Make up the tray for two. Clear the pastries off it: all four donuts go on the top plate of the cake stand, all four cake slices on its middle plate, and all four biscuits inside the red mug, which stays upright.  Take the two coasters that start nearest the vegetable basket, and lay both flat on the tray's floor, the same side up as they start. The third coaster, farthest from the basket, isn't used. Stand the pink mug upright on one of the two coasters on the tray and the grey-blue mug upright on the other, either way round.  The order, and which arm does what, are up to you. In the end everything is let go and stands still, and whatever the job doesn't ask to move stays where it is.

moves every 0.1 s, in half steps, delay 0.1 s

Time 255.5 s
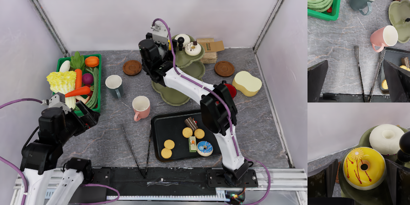C560 R507667423537510592593499463077 L429679339507555583587456521092

R500494500
R500494500
R500494500
R500494500
R500494500
R500494500
R500494500
R500494500
R500494500
R500496500
R500496500
R500496500
R500496500
R496480498496500496500
R494464496489500491500
R480442477486496493500
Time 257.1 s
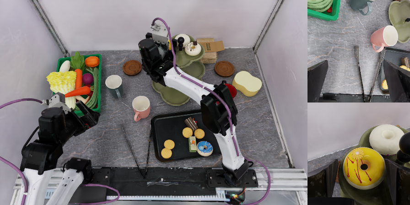C560 R507666422537511592593497463077 L429679339507555583587456521092

R465436458486492499500
R457482431482486499500
R454516413480482501500
R460532403480482501500
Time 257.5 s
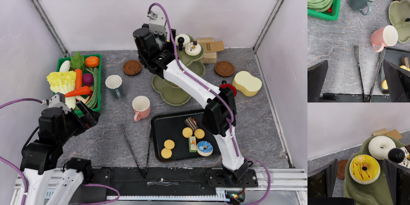C560 R502654415532517593595493469077 L429679339507555583587456521092

R479524428486488505500
R487518429487488507500
R489524425487486507500
R486536411484484503500
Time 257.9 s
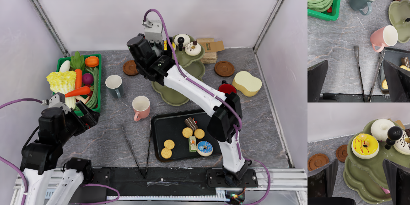C560 R501655404525524594597491477077 L429679339507555583587456521092

R483528429488486505500
R485528431488484505500
R495538429484484505500
R502550416480480503500
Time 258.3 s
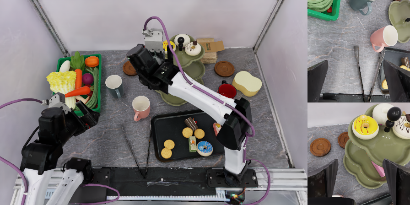C560 R500658392516531594598489486077 L429679339507555583587456521092

R494536435486484505500
R500536434486484505509
R506542436484484505509
R513558423480480503507
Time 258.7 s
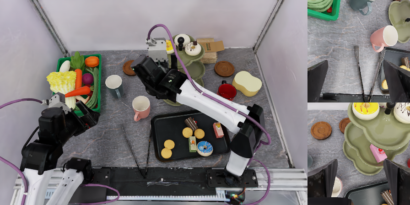C560 R502661381508539592599489496085 L429679339507555583587456521092

R506546438484484503500
R506542438484484505500
R510546439484484503500
R519564425480482501500
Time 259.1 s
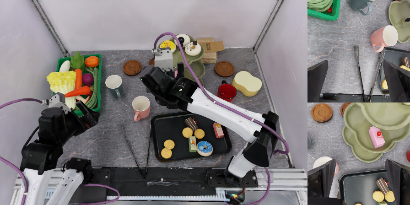C560 R505665371499546589599490506085 L429679339507555583587456521092

R512554439484486501500
R512548439484486503500
R512550439482484503500
R519566427478480499500
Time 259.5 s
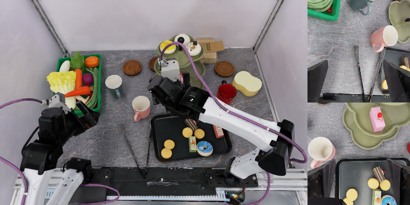C560 R510670361492553584598490516085 L429679339507555583587456521092

R514556441482484499500
R516554441482484501500
R520556441482482499500
R531568432478480497500
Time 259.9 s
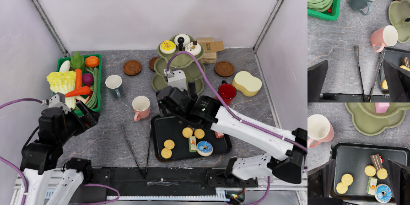C560 R515675351484560578596492526085 L429679339507555583587456521092

R520554447482484499500
R523554451484484499500
R527562452484482497500
R538576444482480493500
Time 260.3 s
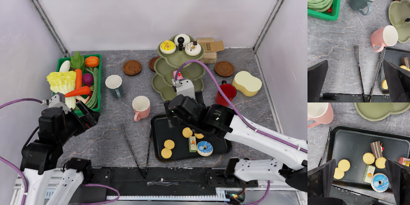C560 R521680343478566572594495534085 L429679339507555583587456521092

R527558458486484495500
R529554462488482495500
R532562464486480493500
R547576457485478491500
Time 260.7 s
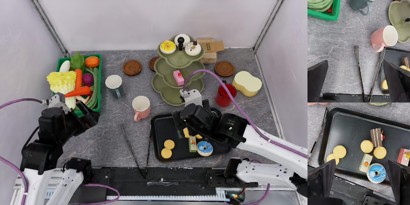C560 R526686336472570566591497541085 L429679339507555583587456521092

R536560466486482493500
R540558473488486495500
R546560477488488495500
R556574476486488493500
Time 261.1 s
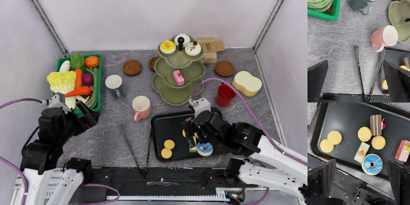C560 R535693330467573560587500549085 L429679339507555583587456521092

R539556483488490495500
R529552484490490495500
R521552487490490495500
R525556490492494495500
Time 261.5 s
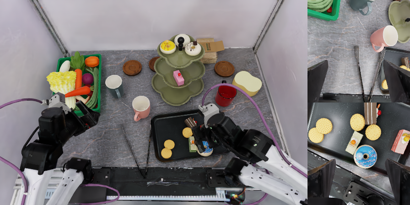C560 R543699327465575557586501551085 L429679339507555583587456521092

R520548493492496495500
R508544497494494498500
R500542500496494498500
R496540502
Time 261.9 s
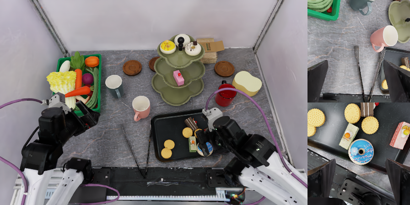C560 R547704326467577555586501551085 L429679339507555583587456521092

R492534505
R489530509
R489528511
R487528513
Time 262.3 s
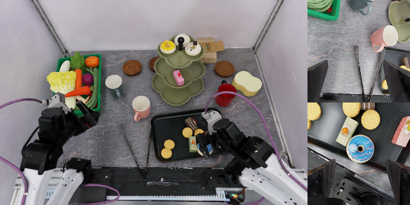C560 R548708324467578553585501552085 L429679339507555583587456521092

R487520515
R487514515
R487508517
R487508515
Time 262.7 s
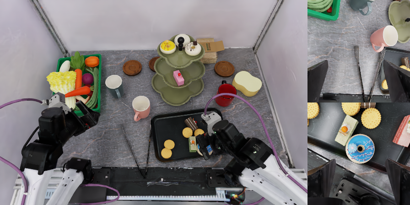C560 R548710324467578553585501552085 L429679339507555583587456521092

R487508515
R487508515
R487508513
R489504511
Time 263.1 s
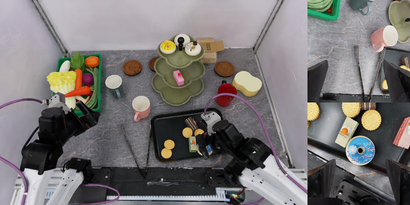C560 R547710325466577554585501552085 L429679339507555583587456521092

R493502508
R496500504
hold
hold
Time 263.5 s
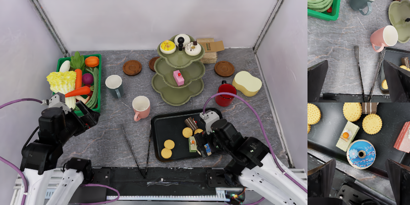C560 R546710327465576554585501552085 L429679339507555583587456521092

R502502498
R502502498
R502502498
R502502498
R502502498
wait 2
R502520502493490510500
R502540506489478521500
R502556506489480519500
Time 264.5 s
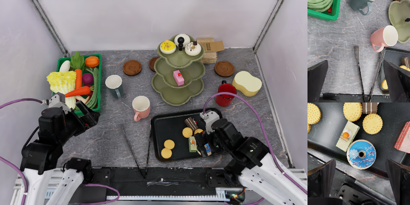C560 R548714327466579551586505550085 L429679339507555583587456521092

R486548501499478516500
R470532498505474512500
R472512504509482509500
R479506509509490509500
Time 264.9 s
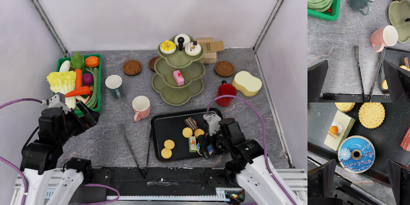C560 R549723326460580545584512553085 L429679339507555583587456521092

R483506509510492507500
R485510507508494507500
R486510505508494505500
R484506505508494505500
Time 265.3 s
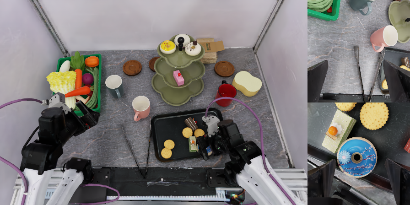C560 R549726326460579545583512554085 L429679339507555583587456521092

R485506507508494505500
R489506509508498505500
R491504509508500505500
R491500509508500505500
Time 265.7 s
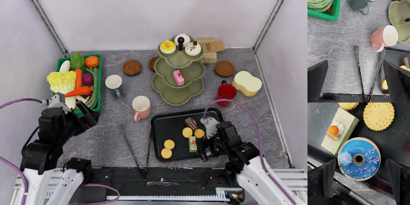C560 R548729326458579545582511556085 L429679339507555583587456521092

R491494509508500505500
R493490510508500505500
R493490510506502504500
R493490508506502504500
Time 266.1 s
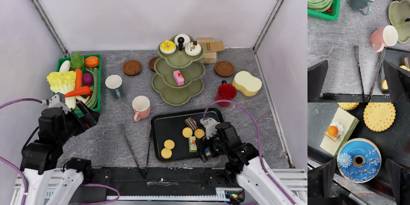C560 R547729326458579545582511557085 L429679339507555583587456521092

R495492508506500504500
R495492508
R498496504
R498498502
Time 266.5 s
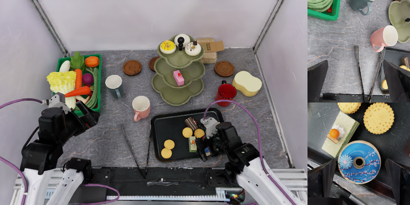C560 R547728327457577547582511557085 L429679339507555583587456521092

hold
hold
hold
R498500498498500500466
R498500498498500500466
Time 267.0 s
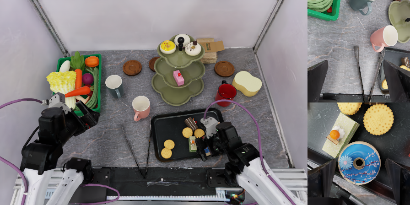C560 R547728327456576548582511557077 L429679339507555583587456521092

R500500498498500500475
R500500500498500500485
R500500500498500500485
R498500498498500500485
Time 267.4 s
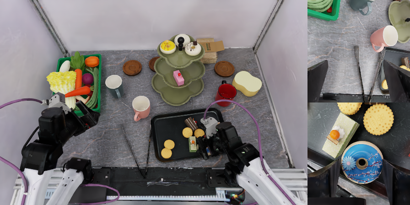C560 R547728327456577547582511557068 L429679339507555583587456521092

R498486504508498505490
R497474510517496509490
R503460508514498507490
R512454501506498502490
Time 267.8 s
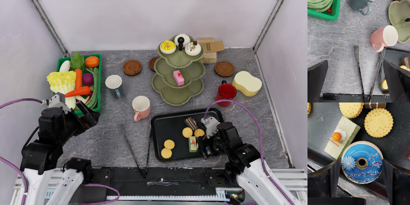C560 R546725329453571552581511558068 L429679339507555583587456521092

R512434495490498493490
R506404498485498491490
R500420500489496491490
R502458494490498493490
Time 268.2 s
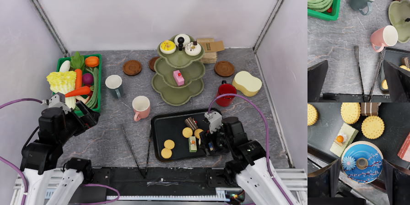C560 R547714331456575550582512556068 L429679339507555583587456521092

R507494484494498496490
R507500484496498496490
R505496490
R504494494
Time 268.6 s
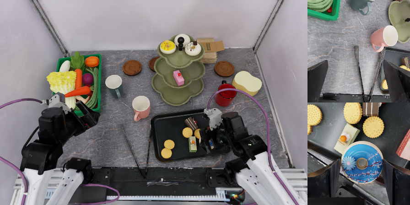C560 R547714329456577547582513556068 L429679339507555583587456521092

R504494496
R502492500
R502492502
R500492504
